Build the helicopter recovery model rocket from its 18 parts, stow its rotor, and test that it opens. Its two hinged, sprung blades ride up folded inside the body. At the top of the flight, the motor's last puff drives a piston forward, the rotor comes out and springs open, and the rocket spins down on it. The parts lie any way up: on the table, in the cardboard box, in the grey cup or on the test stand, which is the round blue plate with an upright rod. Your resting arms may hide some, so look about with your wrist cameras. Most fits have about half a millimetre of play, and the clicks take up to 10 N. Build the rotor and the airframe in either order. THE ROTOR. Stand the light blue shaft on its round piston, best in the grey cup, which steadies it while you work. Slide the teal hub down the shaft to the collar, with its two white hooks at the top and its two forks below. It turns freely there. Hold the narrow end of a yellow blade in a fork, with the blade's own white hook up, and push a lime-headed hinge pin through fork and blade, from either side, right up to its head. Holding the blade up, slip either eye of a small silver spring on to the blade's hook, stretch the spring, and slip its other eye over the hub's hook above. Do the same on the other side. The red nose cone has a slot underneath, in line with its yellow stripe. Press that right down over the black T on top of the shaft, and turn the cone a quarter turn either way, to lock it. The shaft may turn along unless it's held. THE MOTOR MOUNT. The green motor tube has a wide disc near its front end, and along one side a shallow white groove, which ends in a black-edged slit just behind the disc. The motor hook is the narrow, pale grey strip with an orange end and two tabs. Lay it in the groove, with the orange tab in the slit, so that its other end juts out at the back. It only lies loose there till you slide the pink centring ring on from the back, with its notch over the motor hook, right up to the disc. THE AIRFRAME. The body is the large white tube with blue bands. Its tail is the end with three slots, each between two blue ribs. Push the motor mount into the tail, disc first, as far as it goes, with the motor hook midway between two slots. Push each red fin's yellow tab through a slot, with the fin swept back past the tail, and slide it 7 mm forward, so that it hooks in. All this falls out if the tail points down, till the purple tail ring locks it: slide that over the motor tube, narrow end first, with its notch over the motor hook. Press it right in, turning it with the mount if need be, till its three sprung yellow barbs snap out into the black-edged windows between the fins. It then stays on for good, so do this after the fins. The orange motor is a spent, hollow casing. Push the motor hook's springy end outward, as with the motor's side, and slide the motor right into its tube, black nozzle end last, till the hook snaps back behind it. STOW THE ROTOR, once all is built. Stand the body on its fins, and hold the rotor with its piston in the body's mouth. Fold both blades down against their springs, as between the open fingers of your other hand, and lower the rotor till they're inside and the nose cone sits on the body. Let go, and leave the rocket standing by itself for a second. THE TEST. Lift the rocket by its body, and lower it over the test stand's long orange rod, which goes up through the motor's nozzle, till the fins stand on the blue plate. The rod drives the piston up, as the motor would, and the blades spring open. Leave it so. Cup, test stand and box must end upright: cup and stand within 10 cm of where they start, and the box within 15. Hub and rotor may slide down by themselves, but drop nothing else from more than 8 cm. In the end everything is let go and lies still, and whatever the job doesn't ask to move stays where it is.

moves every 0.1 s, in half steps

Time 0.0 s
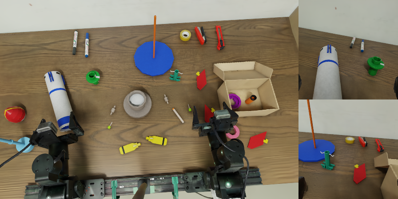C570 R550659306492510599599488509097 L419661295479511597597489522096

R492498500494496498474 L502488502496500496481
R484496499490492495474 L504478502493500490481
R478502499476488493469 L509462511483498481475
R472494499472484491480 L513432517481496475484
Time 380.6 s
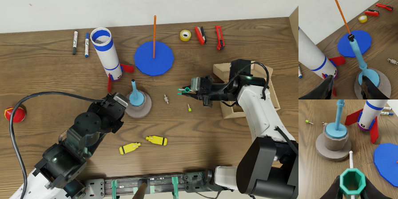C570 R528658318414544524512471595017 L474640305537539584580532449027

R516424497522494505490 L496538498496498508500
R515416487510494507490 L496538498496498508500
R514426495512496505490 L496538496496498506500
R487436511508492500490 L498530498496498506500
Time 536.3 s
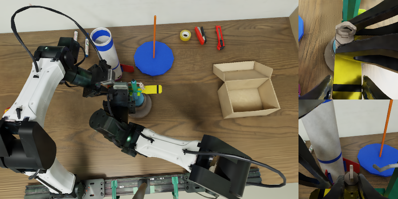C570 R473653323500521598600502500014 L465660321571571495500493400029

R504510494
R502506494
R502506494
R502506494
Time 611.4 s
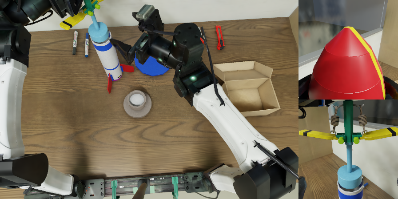C570 R479602342417498556556498583097 L458577358574499568568498426067

L502496498
L502500500
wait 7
L502500500
L504500498500498500490
L504502498500494500490
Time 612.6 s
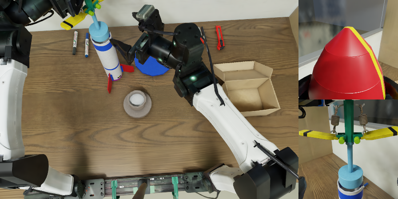C570 R479602342417498556556498583097 L459577358573499568568498427067

L502502498500492498490
L500502498502494500490
L498506500
L498510500
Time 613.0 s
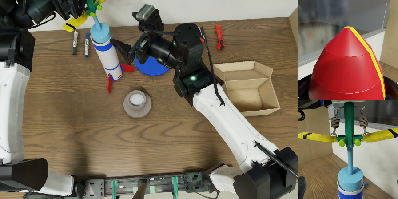C570 R479602342417498556556498583097 L459578357572498570570499428067

L498514502
L498518502
L500522504
L500526504
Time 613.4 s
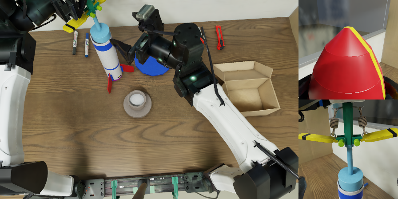C570 R479602342417498556556498583097 L459578356571497570570500429067

L500530506
L500534508492500500490
L499538512492500500490
L499538514490500499490
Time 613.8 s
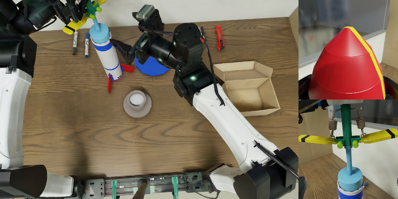C570 R479602342417498556556498583097 L459580356571497570571500429067

L501536514490500499490
L501520510
L499516510
L499514510
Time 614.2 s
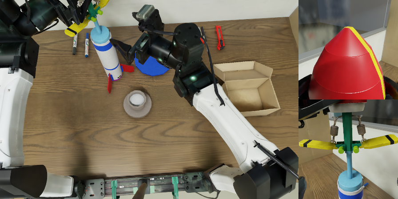C570 R479602342417498556556498583097 L459582356571498571571499429067

L500512508
L500512508
L500512508
L500512508
L500512508
L500512508
L500510508
L500508506
L500504502
hold
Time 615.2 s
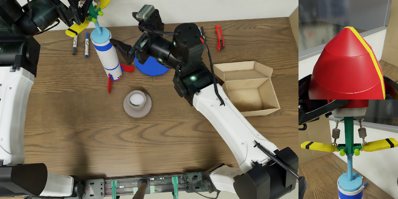C570 R479602342417498556556498583097 L459583357571499571571498429067

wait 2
R494498504
R486496507
R469492518
R456486530
R448480543
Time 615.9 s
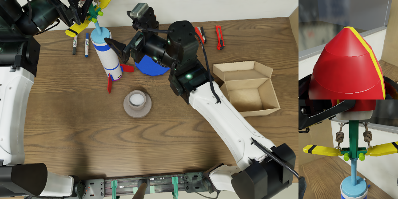C570 R475601342417498555555498583097 L459583357571499571571498429067

R445484549502504500500
R445484551
R445484551502506500500
R445488551
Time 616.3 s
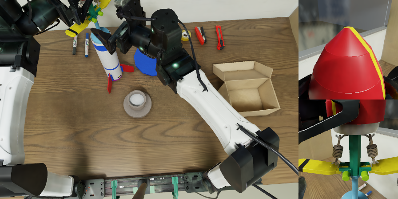C570 R466599348417498556556498583097 L459583357571499571571498429067

R445492551
R445500551
R443504551
R458536542500504498500
